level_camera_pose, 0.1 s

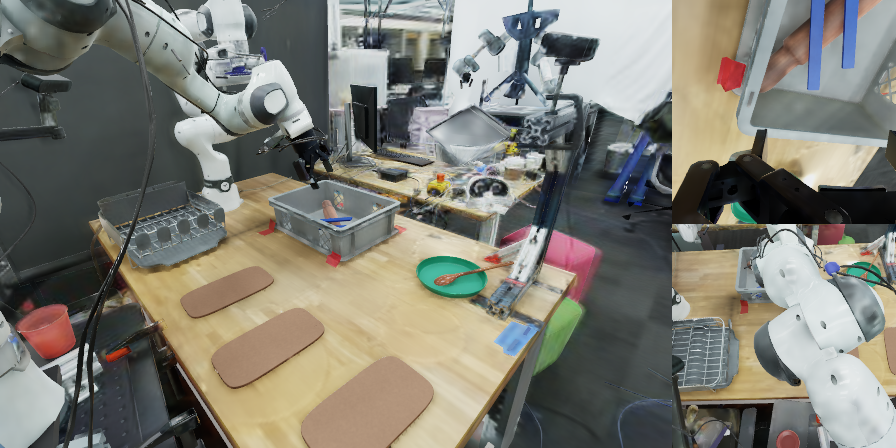R -51 303 941, 36 93 12, 45 -28 85, 87. Camera 546, -2 43 90, 100 5 0
R487576485536593512545472585087

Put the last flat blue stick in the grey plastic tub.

R488576485536592511545472585088
